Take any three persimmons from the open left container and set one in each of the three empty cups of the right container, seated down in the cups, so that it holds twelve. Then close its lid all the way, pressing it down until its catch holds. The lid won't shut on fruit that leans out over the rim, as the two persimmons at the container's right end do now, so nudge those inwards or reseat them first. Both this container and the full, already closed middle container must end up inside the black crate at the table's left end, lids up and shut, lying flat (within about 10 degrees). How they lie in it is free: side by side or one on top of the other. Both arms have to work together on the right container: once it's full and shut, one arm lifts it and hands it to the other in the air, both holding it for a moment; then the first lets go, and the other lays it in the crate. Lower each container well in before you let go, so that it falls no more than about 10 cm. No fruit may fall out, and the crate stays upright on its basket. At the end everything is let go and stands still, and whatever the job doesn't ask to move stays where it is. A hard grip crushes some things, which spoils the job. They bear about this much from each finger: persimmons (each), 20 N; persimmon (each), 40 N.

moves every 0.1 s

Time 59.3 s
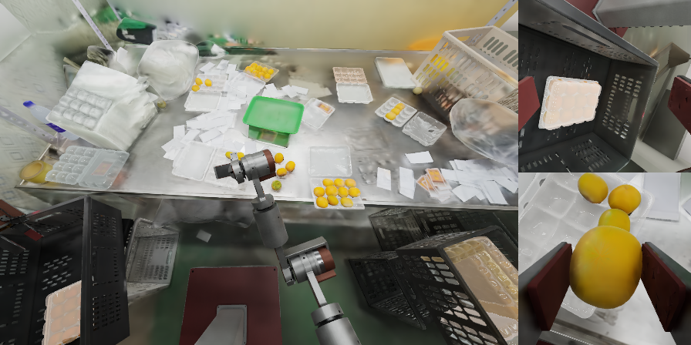C563 R479663343489584553598500521042e525642244 L309652262551570449549428450084e283615223

R645513513489542493500e539495516
R684508499488556492500e551493518
R612502494493534495500e532496510
R604498482495533496500e532495508
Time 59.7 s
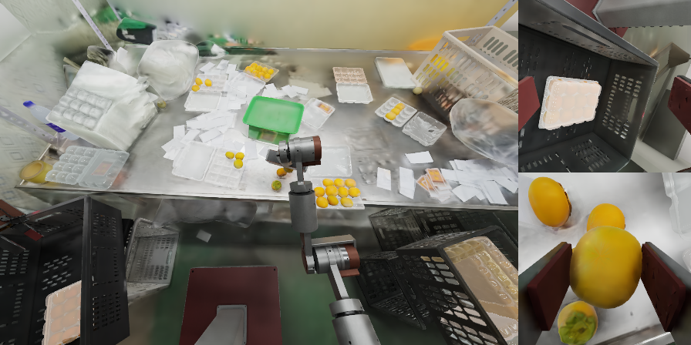C563 R538666344525590535591490460042e540640250 L309652262551570449549428450084e283615223

R621495468494543495500e538494508
R597493471495534496500e532493507
R536495488498513499500e513497503
R507499498
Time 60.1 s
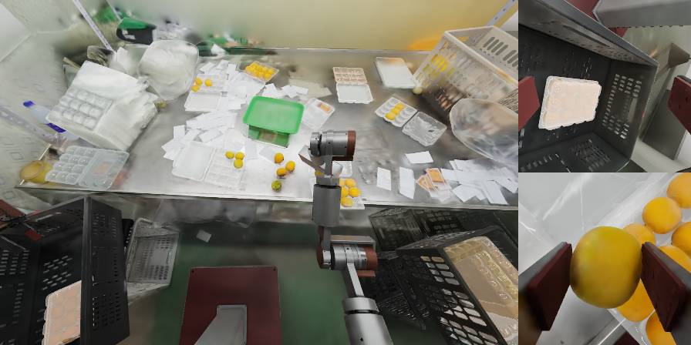C563 R568664336539590519570484431042e550638252 L309652262551570449549428450084e283615223

hold
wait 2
R500517497e500511493
R501547491500502500500e500529481
R501554488e500532479
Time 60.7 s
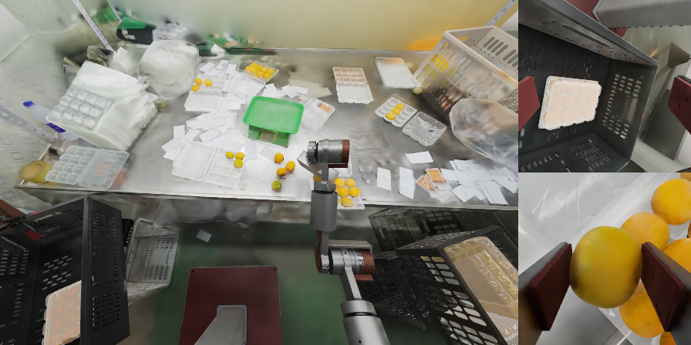C563 R568676334539590518569484429042e550643249 L309652262551570449549428450084e283615223

R500529493e500517488
R500507498
hold
hold
hold
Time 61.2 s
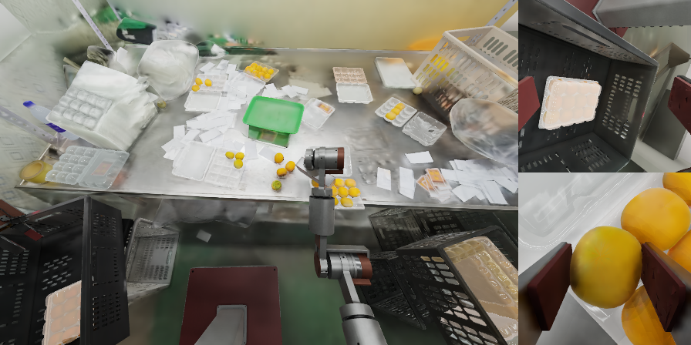C563 R568681332539590517569484429042e550647247 L309652262551570449549428450084e283615223

R500500500500500500521
R500500500500500500521
R500500500500500500508
hold
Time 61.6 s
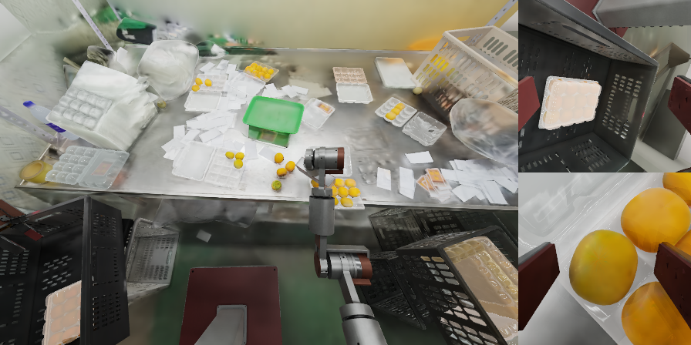C563 R568681332539590517569484429063e550646247 L309652262551570449549428450084e283615223

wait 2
R500483504
R500466508
R501459510
R501459510
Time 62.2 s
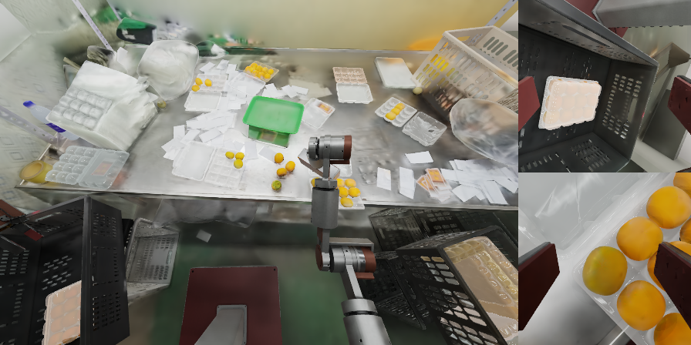C563 R568667335539590518569484429063e550640252 L309652262551570449549428450084e283615223

R500476506
R500492502
hold
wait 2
R492502505501496500500e498502499
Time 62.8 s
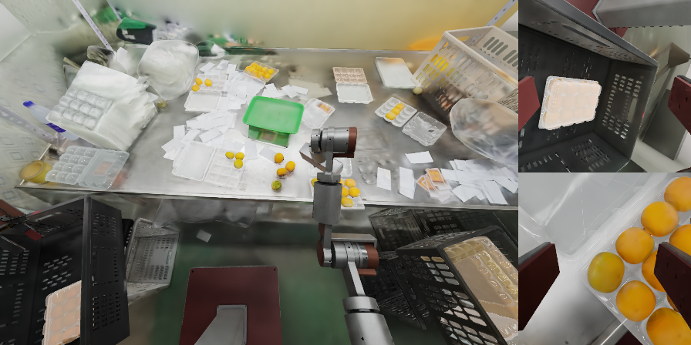C563 R568663337539590519569485430063e549636254 L309652262551570449549428450084e283615223

R469506519503484502500e492505497
R437509534505469503500e485508495
R406510541508458504500e480510493
R384506538511453504500e477512491
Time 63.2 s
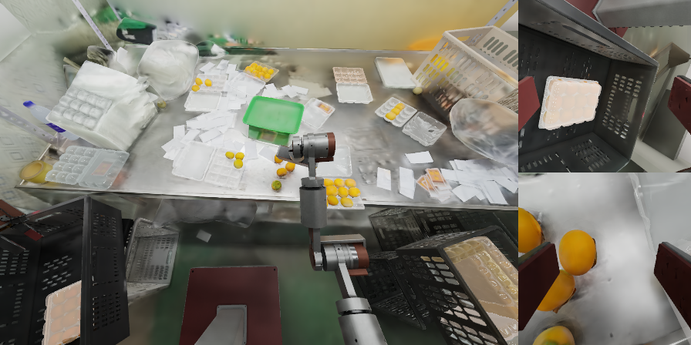C563 R537666351519589542596493471063e543639251 L309652262551570449549428450084e283615223

R368501529513451505500e474512489
R367494515514454506500e475511488
R379489503515461506500e478510489
R405488496512472506500e483508490
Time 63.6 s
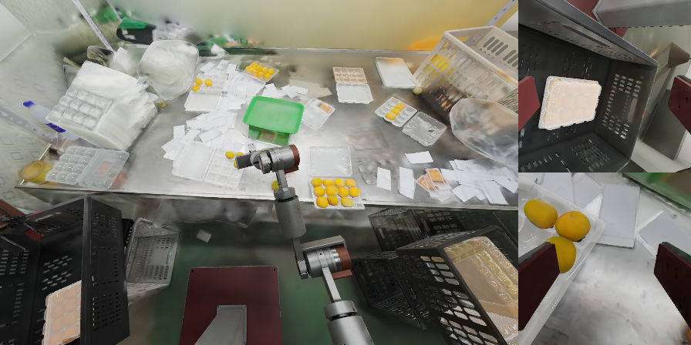C563 R485663356480578560595499533063e534643247 L309652262551570449549428450084e283615223

R443491495507483504500e490504495
R478496497503494502500e496502498
R495500499
hold
